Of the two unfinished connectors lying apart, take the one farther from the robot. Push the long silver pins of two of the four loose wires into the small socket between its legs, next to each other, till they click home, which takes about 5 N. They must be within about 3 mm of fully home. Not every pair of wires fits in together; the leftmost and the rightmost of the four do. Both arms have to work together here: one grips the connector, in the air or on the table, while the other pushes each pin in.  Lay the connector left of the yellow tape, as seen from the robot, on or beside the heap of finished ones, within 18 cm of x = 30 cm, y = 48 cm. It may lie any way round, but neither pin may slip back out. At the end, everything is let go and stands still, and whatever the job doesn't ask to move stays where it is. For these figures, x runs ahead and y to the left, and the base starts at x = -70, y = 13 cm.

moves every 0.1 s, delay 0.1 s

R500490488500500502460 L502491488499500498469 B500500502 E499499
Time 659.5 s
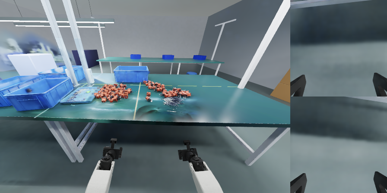C529 R583688363507561579599486502089e578658210 L440685363492558581599513501089e450658209 E500529

R498480476499500504460 L505485474498500496469
R497470463498501505460 L507477461498500495482
R498468457498501506464 L510478452496500494500
R496462458499500507480 L512472452495500494500
R496459460498500506494 L510465457496500494500
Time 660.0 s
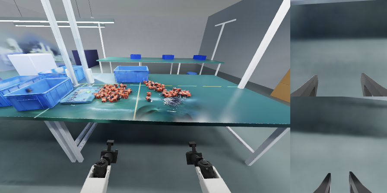C529 R584673347502563578600494502016e581657200 L441671346495563578600506502057e449657199 E500529

R497454467497501505500 L508460465496500495500
R496468486499501503500 L505474484499501497500
R499461486498499501500e606475503 L502466483496501499500e384473502
R502444485497499500500e621465517 L499448483495501500500e370463517
R500427486496499500500e625457530 L501431484495502500500e367454531
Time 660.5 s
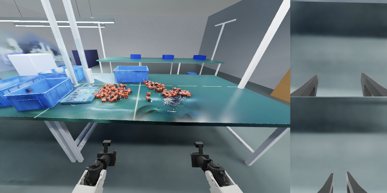C529 R583661341500563577600500500017e593654195 L444659339498563578600500503057e438655194 E500529

R497416487495498500500e629447545 L502419485494502501500e363444546
R497428488495498499500e616448543 L504430487494502501500e376445544
R497418488494498499500e610444552 L502420487493502502500e384441554
R497410488493498498500e599433555 L502411487492502502500e404438554
R497424489494498498500e588435548 L502425487492502503500e424446546
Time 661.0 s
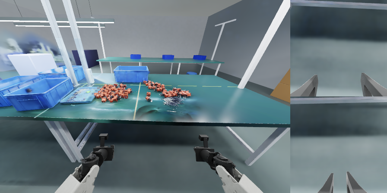C529 R583642339499565576600502499017e620643203 L444640338499564577600497503057e411644201 E500529

R498417490494498497500e561442540 L500420489495505503500e434439540
R499437491495498497500e537451527 L500441492495502504500e458448525
R499436495499496498500e527450520 L499441495498504502500e468447518
R498458499499499499500 L500462499499502501500
R498482499 L500483501498498501500
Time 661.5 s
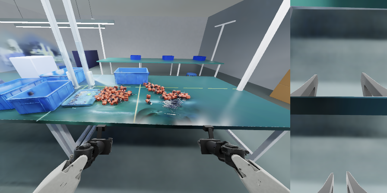C528 R584622340499567575600500502017e636632216 L445621338501566575600500499057e395633213 E500529

R497473499498499501500 L500473501499500499500
R496476498497500500500 L504479498496499499500
R500458502501499500500 L500464502499502500500
R499467502498501499500 L499472502499500500500
R497480501 L499483502497498501500
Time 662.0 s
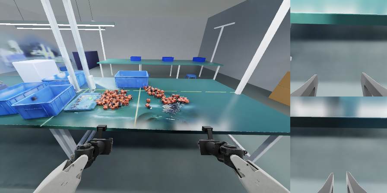C528 R584623342497569573600501503017e638630218 L447621340502568573600499498057e396630216 E500529

R499468502500500500500 L498471503499500500500
R496474500497501501500 L503477501498500499500
R497484500 L501486501497498501500
R497469504499499500500 L500471506499500500500
R494474503497500501500e498469505 L504476503496499499500
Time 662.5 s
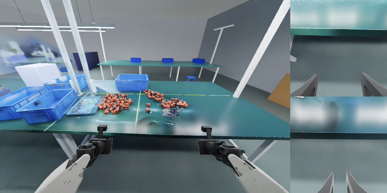C528 R586633344498570571600501502017e639636221 L449631342501570572600499499057e398636218 E500529

R498459507501498500500 L499461508500501499500
R499468505500500500500 L499471506499500500500
R498481503497502499500 L500484503497497501500
R497471507499499500500 L499473508499500500500
R493476504498499501500 L505479504497500499500
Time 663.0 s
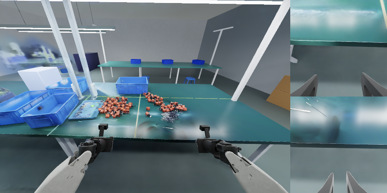C528 R583629344497571570600501503017e637631221 L448627342502570571600498499057e396632218 E500529

R498481504498502498500e490473500 L499485504497497502500e508471500
R498469507499501499500e494465506 L499472508499498501500e505463505
R493476503495502500500e490466502 L503478505496499499500e507464503
R497481503497502499500e487468499 L502485504496497501500e510466499
R497469508499501500500e493463506 L500472509498499501500e504461506
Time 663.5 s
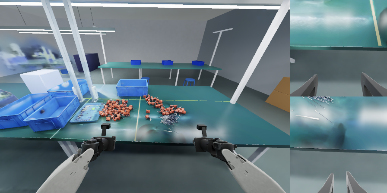C528 R582630347499570571600500502017e635632224 L446628346501570571600500499057e394633223 E500529

R494474505496502500500e490465504 L504476506496498500500e507463504
R494460510499499501500e497458512 L502461511499501499500e500456512
R495469507498500500500e493462507 L499470508498499501500e504461506
R497480505497503498500e487468500 L499482505496496502500e511466499
R497470507499501499500e493463506 L500472509498499501500e506462505
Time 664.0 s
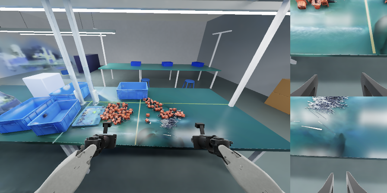C529 R580631350498571570600501503017e634634227 L447630349502571571600499497057e394633226 E500529

R491477503496500501500e491464503 L506480504496499499500e509464503
R496481503496502499500e488467500 L501483504496497501500e513468498
R498467509499501499500e494461507 L498470509499498501500e506462505
R495473505496502499500e491464504 L502475506496497500500e508464503
R493460510499499501500e497458512 L503463510499500499500e502458510
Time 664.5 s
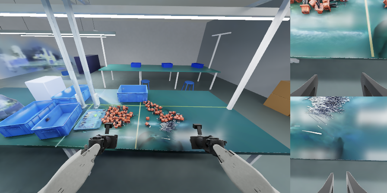C528 R577634352498573568600501503017e631633228 L448632351502573569600499497057e395633227 E500529

R496469507498501500500e492463506 L502473507498499500500e506462505
R497480504496503498500e486468500 L500482505496497502500e511466500
R496471507498500499500e492462506 L501473508498499501500e505461506
R492477503497500500500e490465503 L504478505495498500500e509464503
R496480503497503499500e485469499 L501484504496497501500e513468499
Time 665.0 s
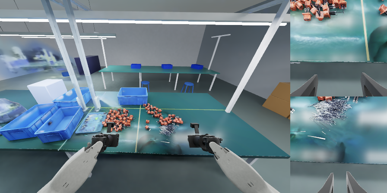C529 R579637360496574567600501505017e634634237 L453635358502574567600499498057e401633234 E500529

R498477505497503499500e486468500 L500481505496497501500e512466500
R493473505495502500500e491463505 L503474507496498500500e509463505
R494477503497501499500e494471504 L504480504497498500500e506472503
R498483503498502499500e494482502 L500486504498497501500e507483501
R499492501498502499500 L501496501498498500500
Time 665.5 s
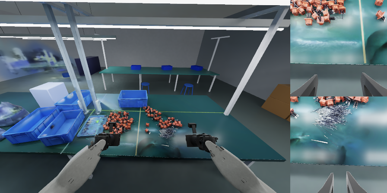C528 R578641358500575567600499501017e630637233 L450639357500575567600501500057e399636232 E500529

R495498498e499499500 L502501498e499498499
R496500498e503503501 L501503498e496503500
R497500498e504505502 L499503499e497507500
R498499499e504508502 L497502500e499511501
Re504509502 L499502500e500512501
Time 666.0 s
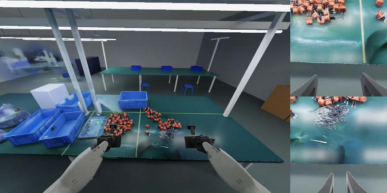C528 R574649357500576565600500500017e624642232 L449648358500576565600500499057e397640233 E500529

Re504510502 Le500512501
Re504510502 Le500512502
Re504510502 Le499512502
E442642
E442642
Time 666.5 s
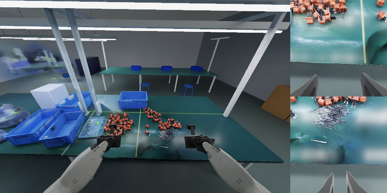C528 R574649357500576565600500500017e624642232 L448649358500576565600500500057e397640233 E498535

E472597
E500523
hold
hold
L500498500 B504502500
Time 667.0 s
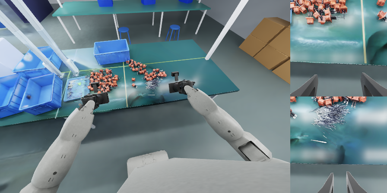C557 R550641362488576564598500520017e624633250 L427640337487576564598500520057e401632205 E488557

B509505500
L500498500 B513507500
B516509500
L500498500 B517510500
L500498500 B517510500
B517511500
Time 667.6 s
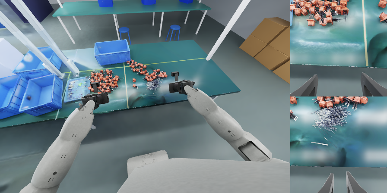C557 R549640363488576564598500519017e623632250 L426639338487576564598500519057e400631206 E488557

B517511500
B518511500
B518510500
B518510500
B518510500
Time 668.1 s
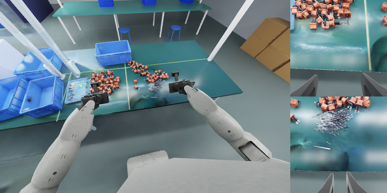C557 R552645362487576564598500521017e627638251 L428644337487576564598500520057e404636204 E488557

B517511500
B517511500
B517511500
B517510500
B518510500
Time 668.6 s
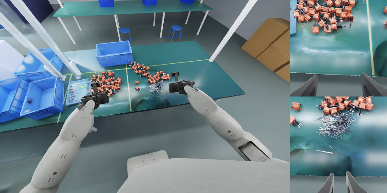C557 R550641364487576564598500520017e625633252 L426640338487576564598500520057e402632206 E488557

B518510500
B518510500
B517511500
B517511500
B517511500
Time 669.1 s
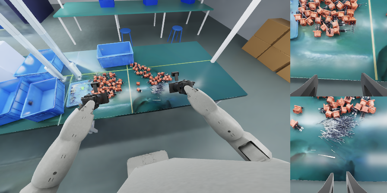C557 R550639367487576564598500521017e625631255 L426638340486576564598500521057e403630208 E488557

B517511500
B518510500
B518510500
B518510500
B518510500
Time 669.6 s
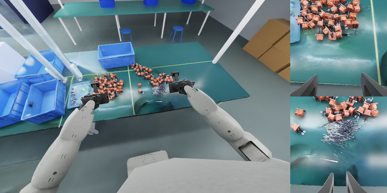C557 R546639364487576564598500520017e621631252 L423638339487576564598500520057e398629206 E488557

B517511500
B517511500
B517511500
B517510500
B518510500
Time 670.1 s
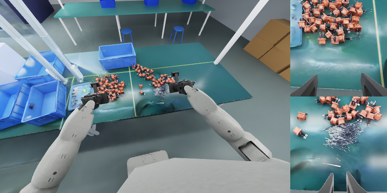C557 R552639364487576564598500520017e626631252 L428638338487576564598500520057e404630206 E488557

B518510500
B518511500
B517511500
B517511500
B517510500
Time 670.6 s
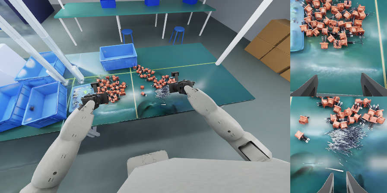C557 R555637364488576564598500519017e628629252 L431636340487576564598500519057e405627207 E488557

B517510500
B518510500
B518510500
B518511500
B517511500
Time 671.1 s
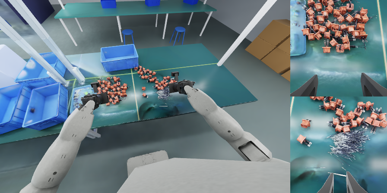C556 R552639367487576564598500521017e627631256 L429638341487576564598500521057e405630208 E488557

B517511500
B517511500
B517510500
B518510500
B518510500
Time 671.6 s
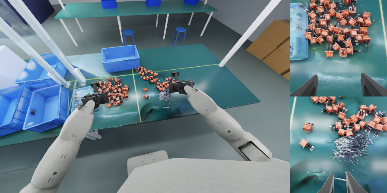C556 R549639365487576564598500520017e623631253 L425638339487576564598500520057e401630206 E488557

B518510500
B518511500
B517511500
B517511500
B517511500
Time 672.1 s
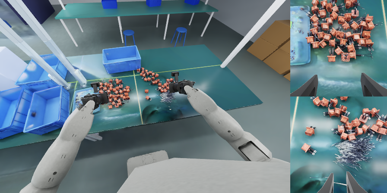C556 R553637366487576564598500521017e628629254 L429636340487576564598500520057e405628207 E488557

B517510500
B517510500
B518510500
B513508500
B509506500
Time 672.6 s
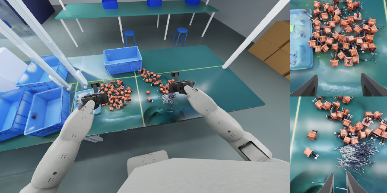C557 R553641364487576564598500520017e627634252 L429641339487576564598500520057e405632206 E488557

B505503500
hold
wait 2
R499503498499496499500
R498507497498493497500
R500512496496488494500e537464521
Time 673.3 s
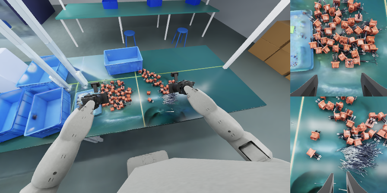C557 R551644362484578561597500525017e631630254 L429641338487576564598500520057e405632206 E488557

R502513498496485492500e543453528
R503512499496482491500e544446533
R506514499497481490500e540443534
R506515499497481489500e533443535
R506514500497481489500e526445536
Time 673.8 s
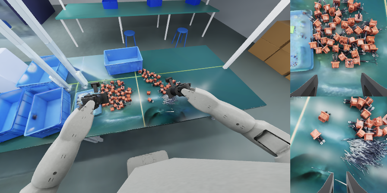C557 R549654358478584549586492551017e644614264 L429641338487576564598500520057e405632206 E488557

R504514501496480489500e519446537
R502517499495477489500e514446539
R502520498494475488500e510445541
R503523497494473487500e506443543
R505526495493471486500e502442546
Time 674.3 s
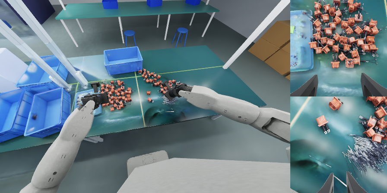C557 R546660356476588540572488569017e649601275 L429641338487576564598500520057e405632206 E488557

R505529494492468484500e498443547
R506532493491466483500e493445549
R507535492490463482500e488447550
R508537492490462480500e483451550
R508538492490460479500e478455550
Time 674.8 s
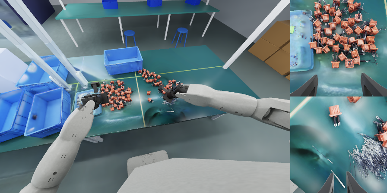C557 R544667353476592530555487583017e648593283 L429641338487576564598500520057e405632206 E488557

R508539492490459479500e474461549
R507538491489458479500e470467548
R507537492490459479500e467474545
R507534495491461479500e465480541
R504532497492465481500e464488536
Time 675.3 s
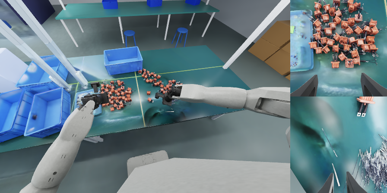C557 R545682347486599510512492599017e640586295 L429641338487576564598500520057e405632206 E488557

R499528499494470485500e465497529
R494526502497481491500e472508516
R493524501499491497500
R497524495498496499500
R502521496498497498500e494520493
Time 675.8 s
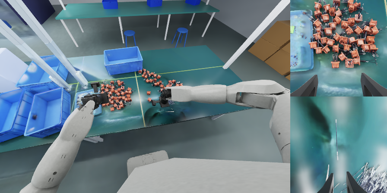C557 R543695347499600501481498598017e629588303 L429641338487576564598500520057e405632206 E488557

R500516497499497498500e495522490
R499511495
R500511492
R499508497
R499506501e499516489
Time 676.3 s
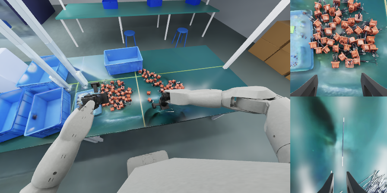C557 R545702346501600500478500598017e628595300 L429641338487576564598500520057e405632206 E488557

R498506500e499519487
R500511495
R503515490
R501508494
Re499506495
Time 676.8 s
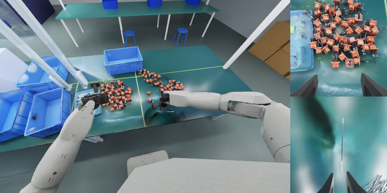C557 R545706345502600500478500598017e627600297 L429641338487576564598500520057e405632206 E488557

R498497502e500504496
hold
R501502496
R500500497
hold
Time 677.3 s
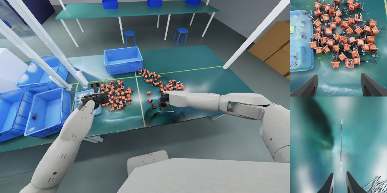C557 R544705346501600501478500598017e627602296 L429641338487576564598500520057e405632206 E488557

R499498501
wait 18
R499503501
R498506502
R496507502499500501500
R496504500
R498503501
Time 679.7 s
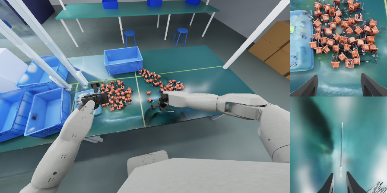C557 R543708346500600499478501598017e625603296 L429641338487576564598500520057e405632206 E488557

R499504501e498508495
R499506501e497509494
R500508498
R501505496
hold
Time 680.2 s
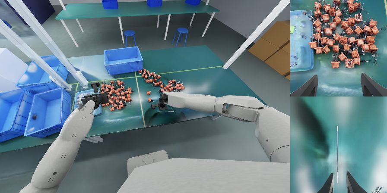C557 R543711347500600499478501598017e624606295 L429641338487576564598500520057e405632206 E488557

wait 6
R500501500
R500503500
R500504500501500499500
R499504500
R499505498
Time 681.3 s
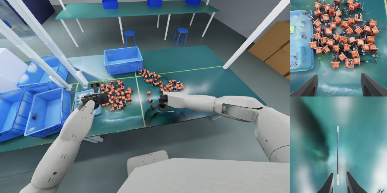C557 R543711347500600500478500598017e623606295 L429641338487576564598500520057e405632206 E488557

R500505499
R501505499
R500505499
R500505499
R499505498
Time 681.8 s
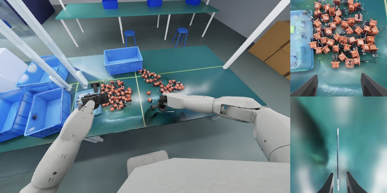C557 R543714347500600500479500598017e622608295 L429641338487576564598500520057e405632206 E488557

R499505498
R500505499
R500500500
hold
hold
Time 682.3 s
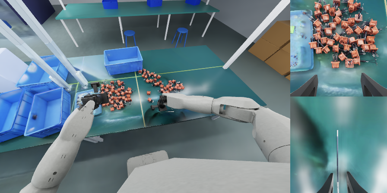C557 R543714348501600499479501598018e622608295 L429641338487576564598500520057e405632206 E488557

hold
R500502500
R500503500
R500503500
R500503500
R500503499
R500503499
R500503500
R500503500
R500502500
R500503500
R500503499
R500503499
R500503500500500500487
R500502500500500500487
R500502502502500500495
R500502505504500500500
R500502505504500500500
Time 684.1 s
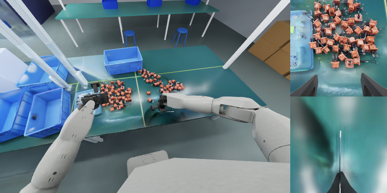C557 R543714346501600496480504598001e622608295 L429641338487576564598500520057e405632206 E488557

R500502505503499500500
R500498505503499500500
R500494505503499500500
R500491505
R501488502
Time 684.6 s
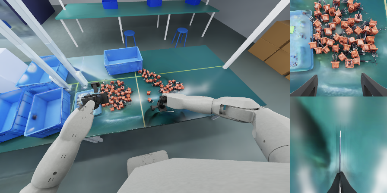C557 R543714347501600500478500598001e622608294 L429641338487576564598500520057e405632206 E488557

R500490501
R502494502
R502497501
R501497500
R501497500
R501498500
R501498501
R500498500
R501498500
hold
